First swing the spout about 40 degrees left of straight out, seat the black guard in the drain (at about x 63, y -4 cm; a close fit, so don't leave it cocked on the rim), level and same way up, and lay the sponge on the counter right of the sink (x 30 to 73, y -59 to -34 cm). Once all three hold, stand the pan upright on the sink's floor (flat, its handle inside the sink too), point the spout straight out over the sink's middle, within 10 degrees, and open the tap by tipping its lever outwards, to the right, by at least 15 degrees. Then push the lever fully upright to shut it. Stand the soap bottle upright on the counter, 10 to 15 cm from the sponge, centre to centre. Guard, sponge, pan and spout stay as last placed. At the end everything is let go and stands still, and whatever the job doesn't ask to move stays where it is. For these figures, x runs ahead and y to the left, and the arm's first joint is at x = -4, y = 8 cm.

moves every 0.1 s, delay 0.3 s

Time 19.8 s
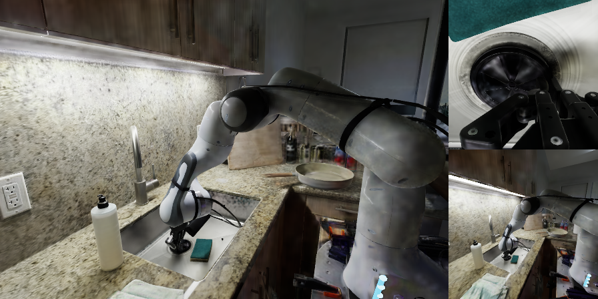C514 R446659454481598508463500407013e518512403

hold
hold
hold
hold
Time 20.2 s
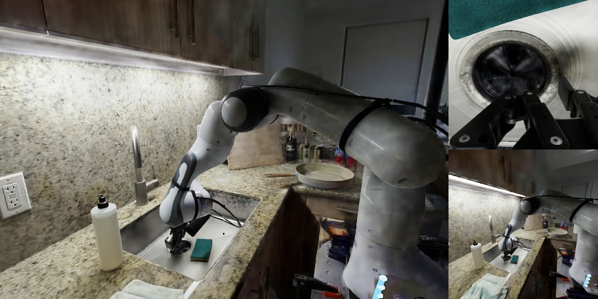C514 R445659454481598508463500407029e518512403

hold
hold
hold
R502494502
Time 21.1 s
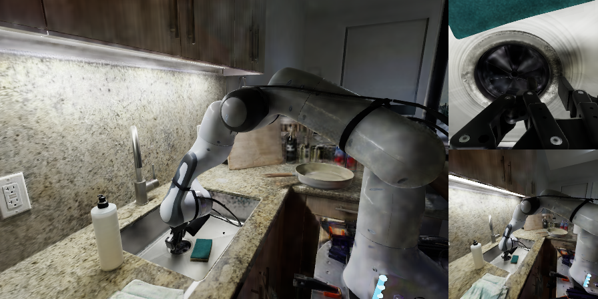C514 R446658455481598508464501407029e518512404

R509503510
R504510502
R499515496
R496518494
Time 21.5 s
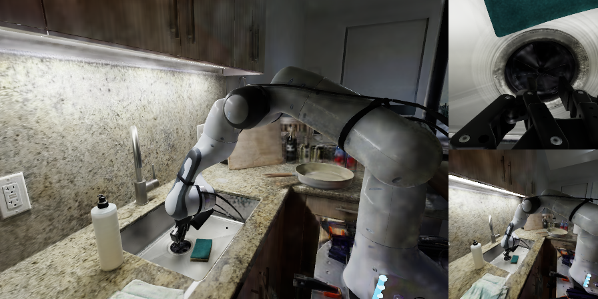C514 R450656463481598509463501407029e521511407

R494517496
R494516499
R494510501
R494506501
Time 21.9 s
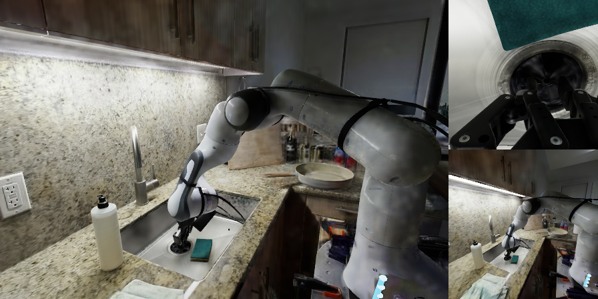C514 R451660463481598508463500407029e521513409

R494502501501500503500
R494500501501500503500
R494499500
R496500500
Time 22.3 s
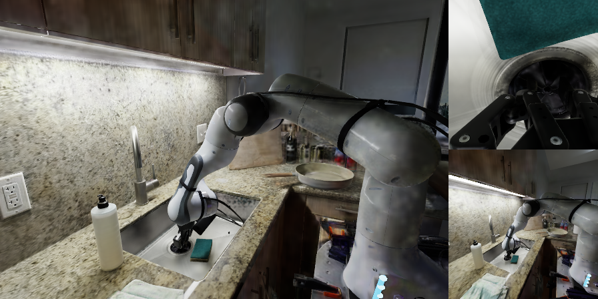C514 R451663462482598507463500407029e521516409

R498500500
hold
hold
hold
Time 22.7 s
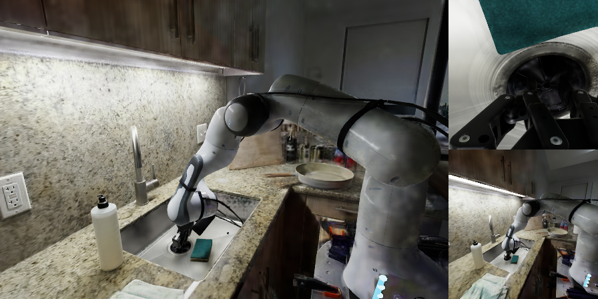C514 R450663463480598508463500407029e521516410

hold
hold
R500490499
R500481499
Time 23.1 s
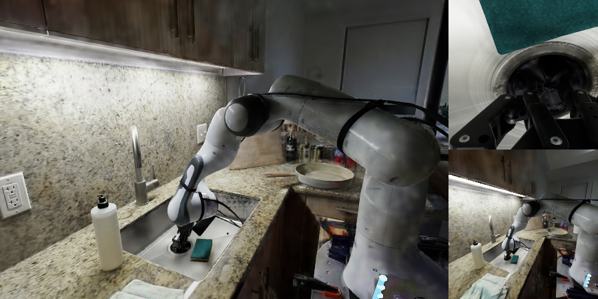C514 R450663463479597508463500407029e522516410

R502459499500502499500
R504439497499503499500
R515435491497514497540
R526439485494524495540
R539456478491538493540
R546470474490547492540
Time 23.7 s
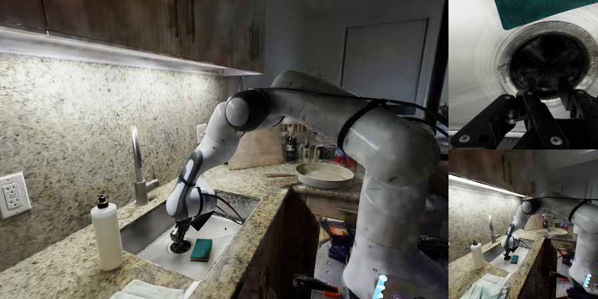C514 R447655465477597510462501407031e522512409

R548480472489554492536
R548484472489557492527
R547484474489558492518
R546483476490558492508
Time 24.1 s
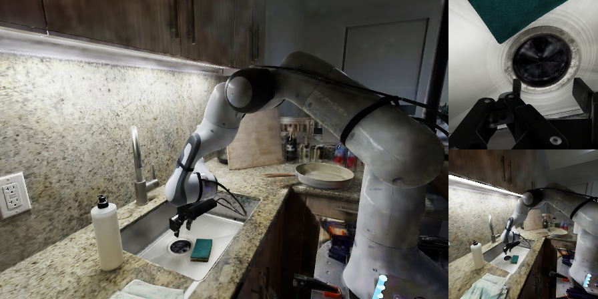C514 R454645462483598510434496425064e521499402

R541482478491552493500
R536482479492547495500
R528483482493536496500
R522484485494527497500
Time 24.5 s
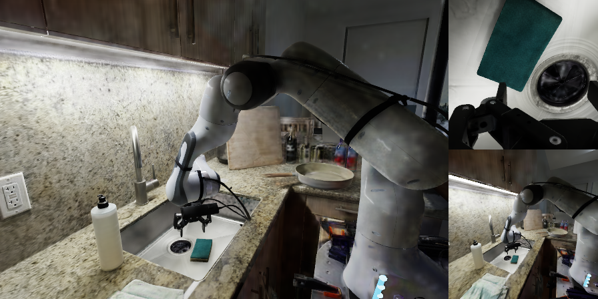C514 R466644456494600506405497470087e519494393

R515485488496518498500
R510486490497512499500
R507487490497508499500
R506488491497506499500
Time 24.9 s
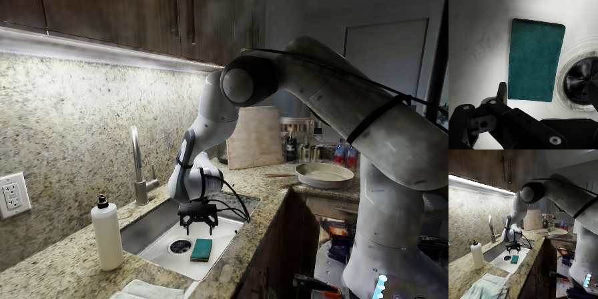C514 R473643454499600502400499502087e518492390

R505488491498505499500
R505488492498505499500
R504488493498504499500
R502491494
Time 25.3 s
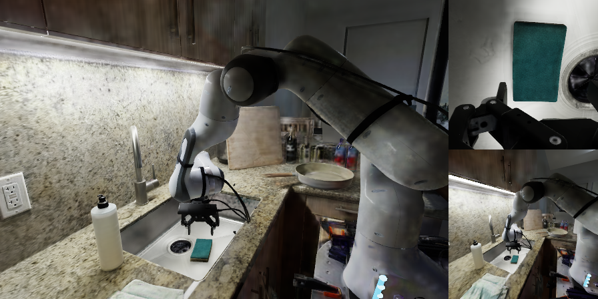C514 R474642453499600502400499507087e518491389

R501495497
hold
R501502501
R501503502
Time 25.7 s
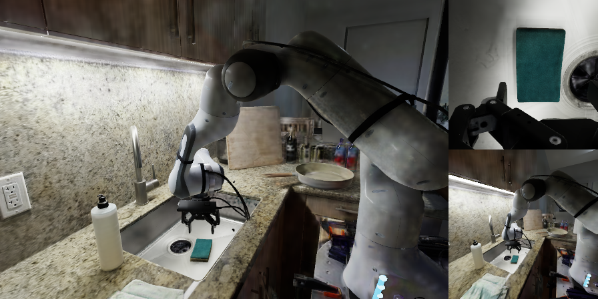C514 R474639451500600500401500510087e519489387

R499503502
R499502502
R498502502
R498502502
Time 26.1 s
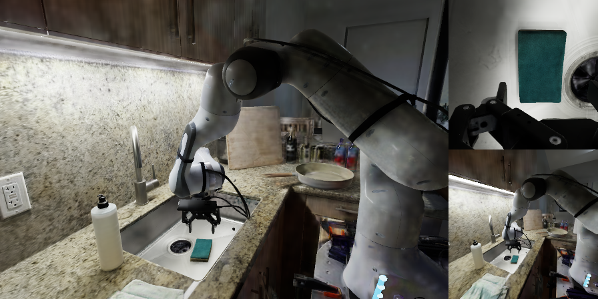C514 R475639451501600499401501511087e519488387

R498502502
R498502502
R498502502
R498511503
R497520505
R497534506
R496544507
R495548507
R494548507
R493541507501498502500
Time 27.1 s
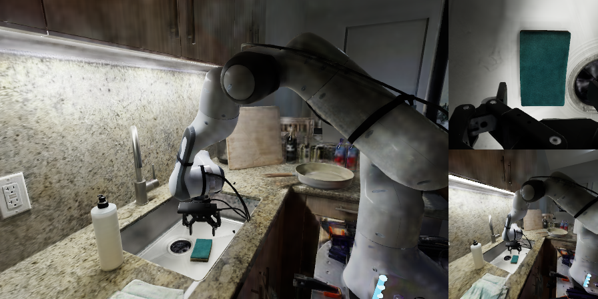C514 R476643451502600499401502511087e518491388

R492533506501498503500
R492521505501498503500
R493512505501498503500
R494505504500498503460
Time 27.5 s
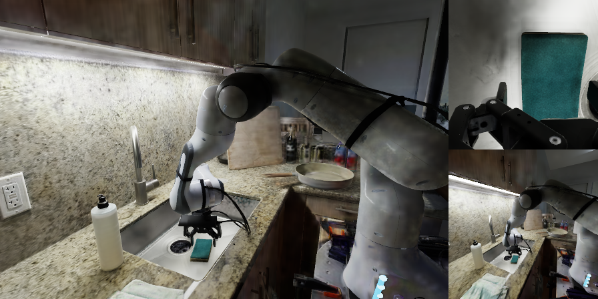C514 R476655451503600499401503511087e515500391

R494502503500499503460
R495502503500499503460
R496502502500499502460
R497502501500499502460
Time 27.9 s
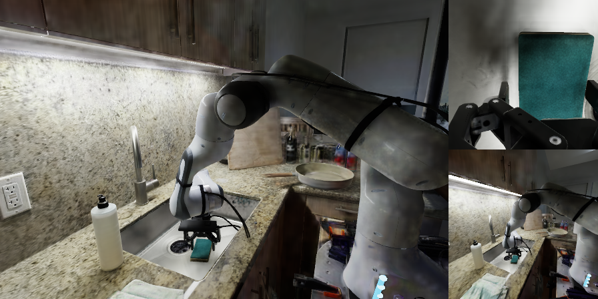C514 R475659452503600500401503511078e514504393

R498502500500499501460
R499502500500499501460
R499502500500499500460
hold
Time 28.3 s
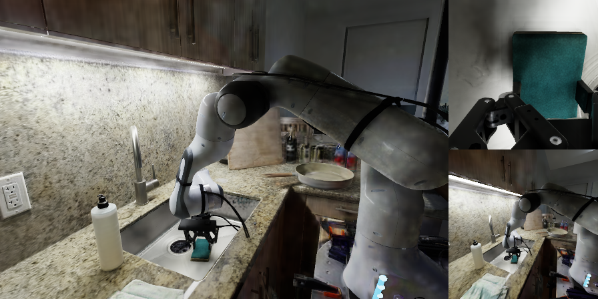C514 R474659453501600500401501511060e515504393

hold
hold
hold
R501493499
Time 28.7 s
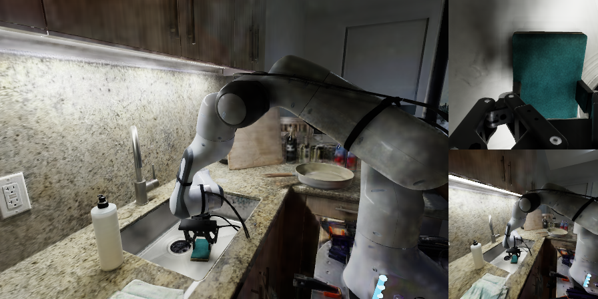C514 R474659453500600500400500510060e515504394

R501484499
R501468499
R501453499
R503450498
R508452495
R512463492498500497490
R514475491498500497490
R515482491499500496490
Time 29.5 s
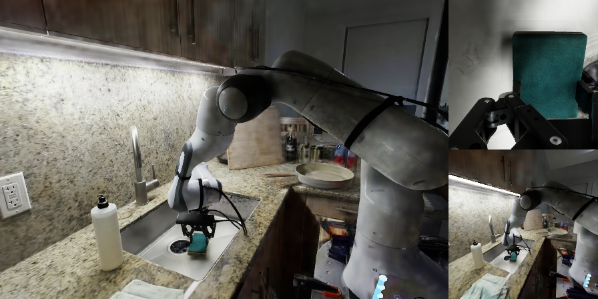C514 R471652455498600501400498510060e516500393

R515486492499500496490
R513487493499500496490
R512486494499500497490
R510487495
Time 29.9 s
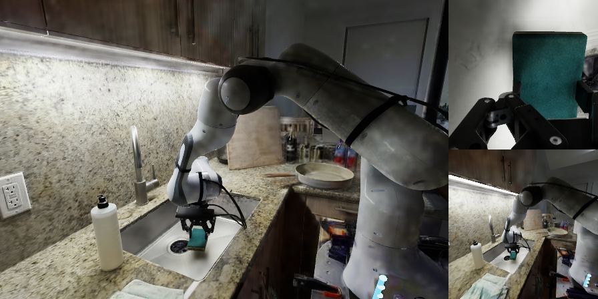C514 R471647454497600501401497510060e517496392

R507489496
R504493497
R501498498
hold
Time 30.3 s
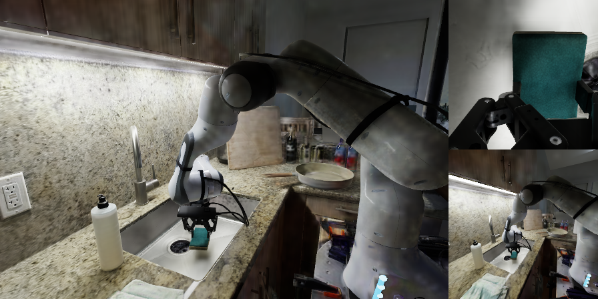C514 R473645453499600500400499509060e517494391

R499503501
R498504502
R498503502
R498503503
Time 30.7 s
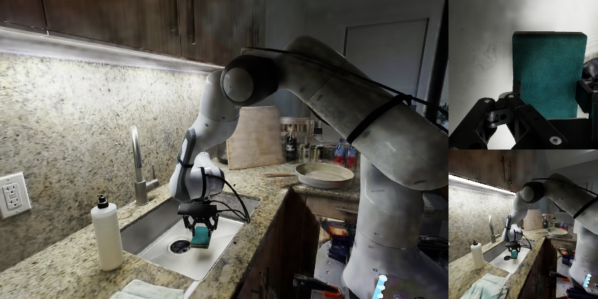C514 R475643452500600499401500510060e518492390

R498503503
R498503503
R498503503
R498503503
R499495505
R501487508501499500490
R504465514501497500490
R508445518500496500490
R511425519499495500490
R513413518498494501490
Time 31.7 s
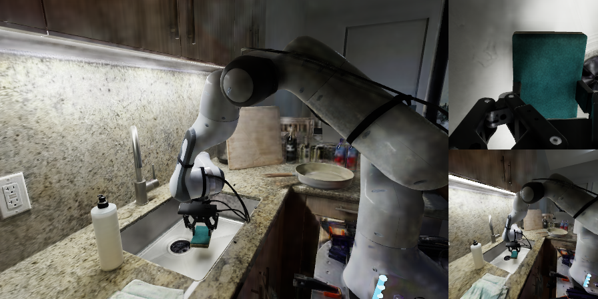C514 R475643454500600501400500509060e519491390

R519413518497493501490
R523419518497493501490
R527433524497491501490
R529445530497490501490
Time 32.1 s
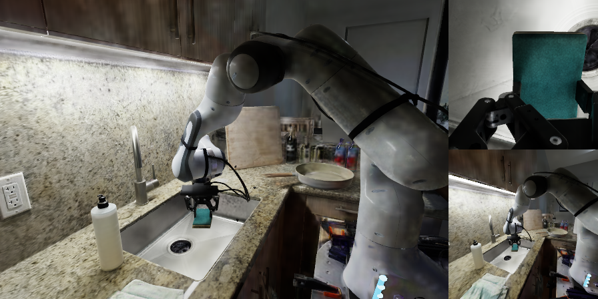C514 R476625464501600503400501506060e524483389

R533461541497489501490
R534472550497489501490
R534483560497488501490
R534491567498488501490
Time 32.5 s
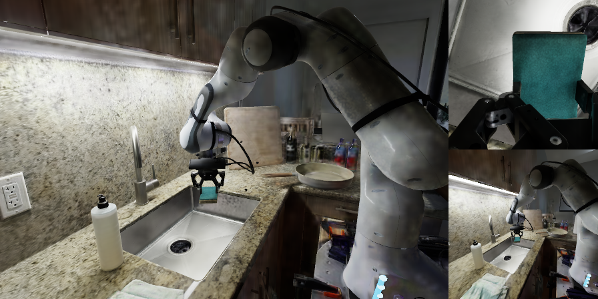C514 R483606474502600502400502500060e533473390

R532498572498487501490
R530504575498487501490
R527508576498486501490
R526508577498486502490
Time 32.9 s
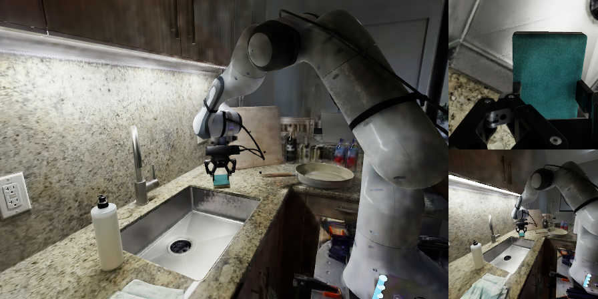C514 R496599492501600501400502492060e538473398

R523513574499487502490
R521518571499488502490
R512530556499490502490
R505541544499492502490
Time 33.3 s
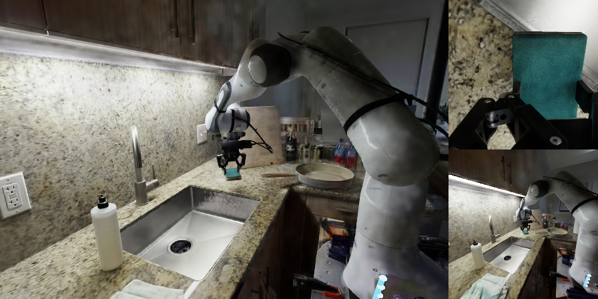C514 R508599514502600501402502482060e541482410

R497545528499494502490
R492544519499495503490
R489534512499495503490
R488525509499496504490
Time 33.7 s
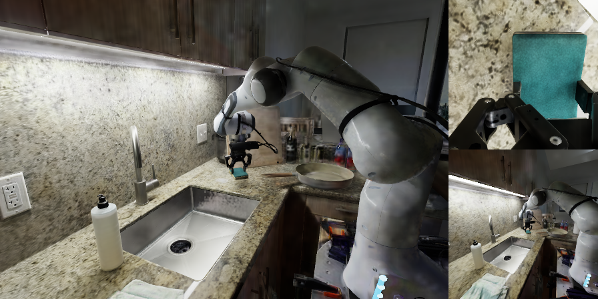C514 R517607530503600501403503476060e544494422

R488513507500496504490
R489505506500497505490
R490502504500497505527
R491502503499497505527
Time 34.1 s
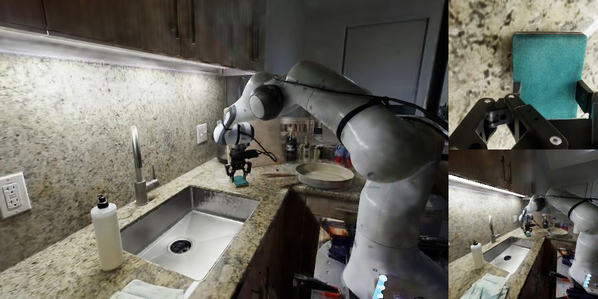C514 R517617532504600500403504475060e543503426

R491503502499497505527
R491502502499497504520
R493502502499498504511
R495501501500499503500
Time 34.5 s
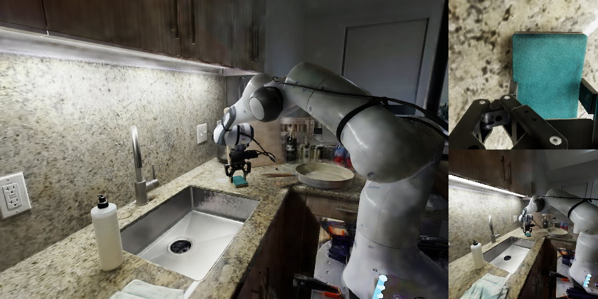C514 R516618533504600500403504474071e544504427

R496500500
R498500499
hold
hold
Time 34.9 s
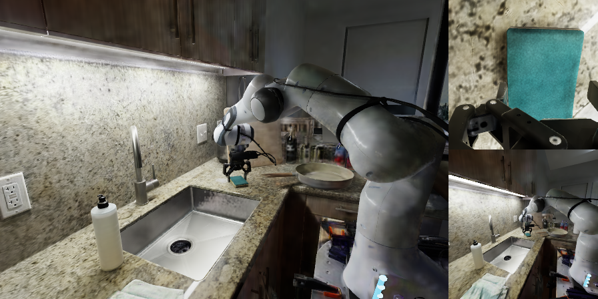C514 R515618534501600500404501472087e544505427

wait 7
R501492500
R501484499
R502463499
R503443498
R516435493499499498500
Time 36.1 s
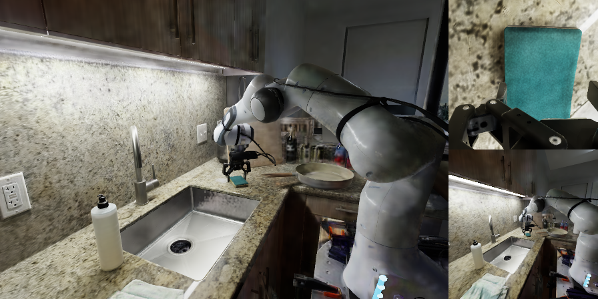C514 R514618534500600500404500472087e545505427

R530435487499498496500
R553451480499497492500
R570467474499496490500
R582481469499495489500
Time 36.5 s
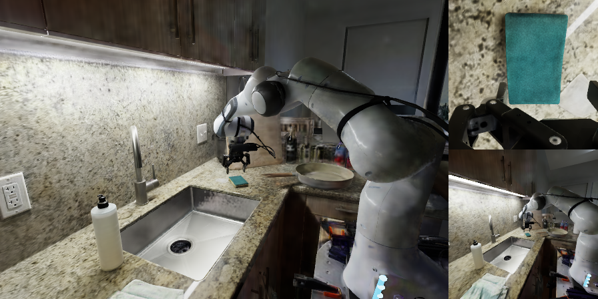C514 R514606537498600503404499472087e546499426

R587488469501495489500
R588491469502494489500
R587490468502494489500
R585489468502493489500
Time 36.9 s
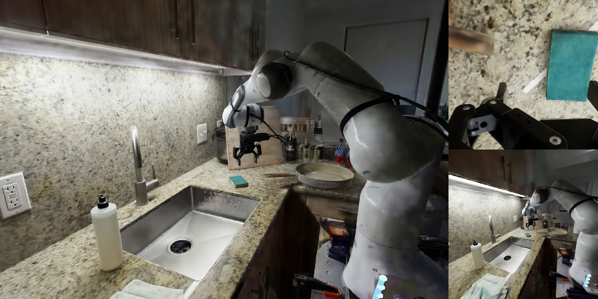C514 R532596535505600504405506470087e549487421

R583487469502493490500
R582487470502493490500
R580487471503493491500
R571487474502494492500
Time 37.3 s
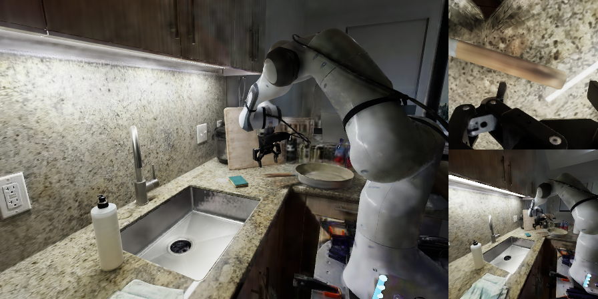C514 R558595530515599507408517466087e554479417

R561488476502494493500
R544489481501495495500
R530490486501496497500
R516491490501497498500
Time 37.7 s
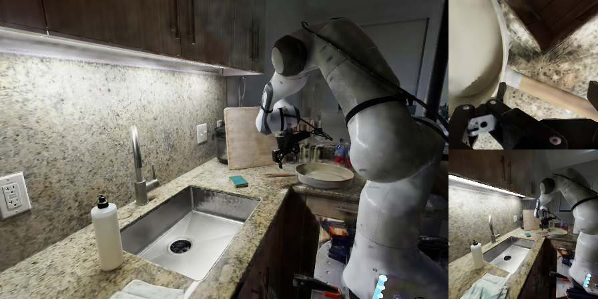C514 R582594524524596511411526462087e558473414

R508492494501497499500
R504492495
R504492496
R503492497
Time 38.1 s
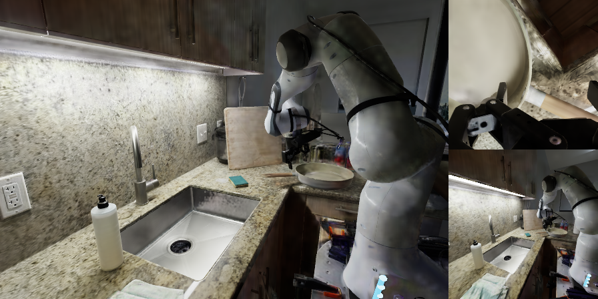C514 R590593521527596512413529460087e561470412

R503492497
R503493497
R502495497
R502497498
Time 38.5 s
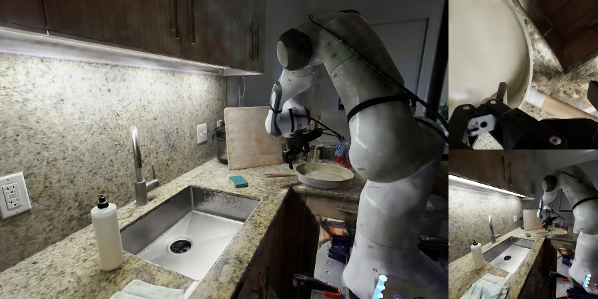C514 R591592521527595513414530459087e561469412

hold
hold
R500502501
R499502502
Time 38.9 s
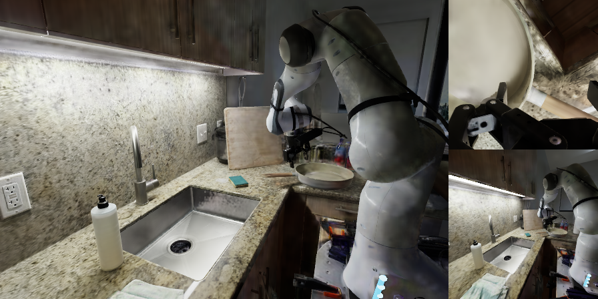C514 R591590520527595513414530458087e562468410

R499502502
R499502502
R499502502
R500502502
R500502502
R500502502
R501501502
R505501504500501499460
R510501506500501499460
R509501506500501499460
R507500506500501499470
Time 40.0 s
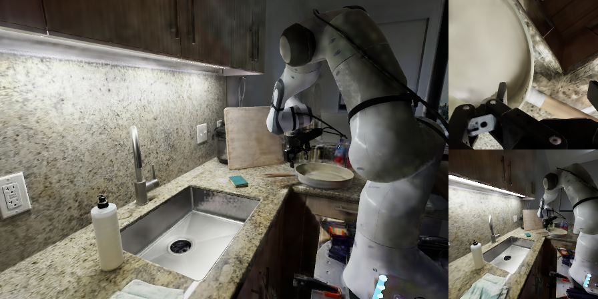C514 R591591519527595513414530458085e563467410

R503500505500500500480
R500500504500500500490
R499500504
R499500503
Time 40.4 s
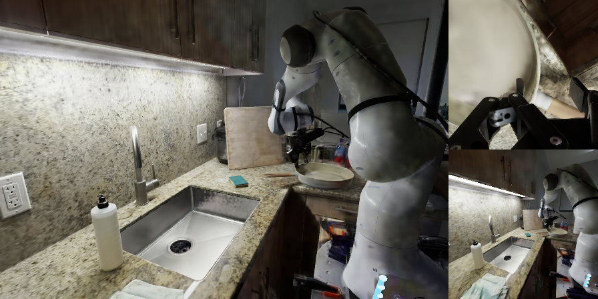C514 R594591520527595513414530459049e563468411

R499500503
hold
hold
hold
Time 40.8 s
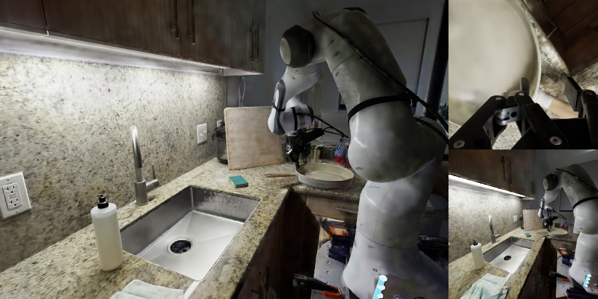C514 R594591520527595513414530459043e563468411

hold
hold
hold
R501506499
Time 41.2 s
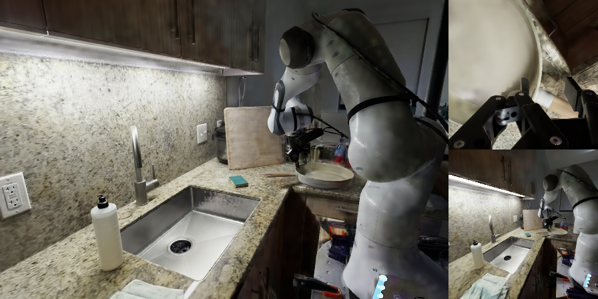C514 R594591521528595514414531459043e563469412

R502513500
R505525502
R507534505
R509538507500498500500
R510539509
R510537510
R510534510
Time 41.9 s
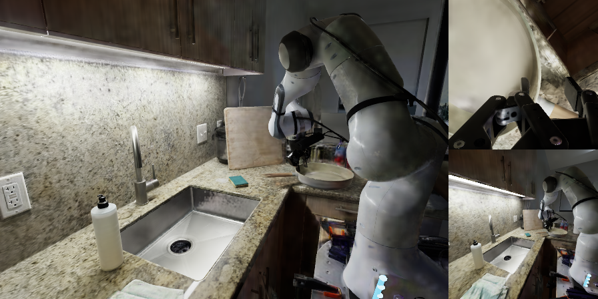C514 R595597520527595512413530460043e563471415

R508527510
R506521509
R503512507
R500505506
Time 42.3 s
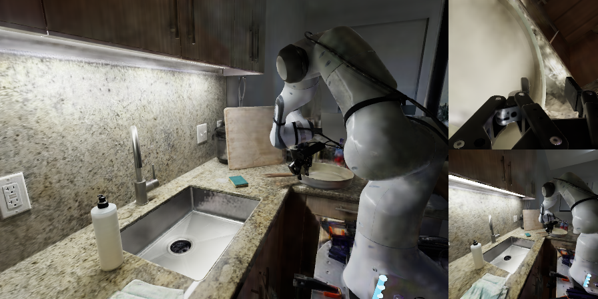C514 R598608522528595511414530459043e563477421

R499501505502498500460
R499499504502498501460
R499499503502498501460
R499499502501498501469
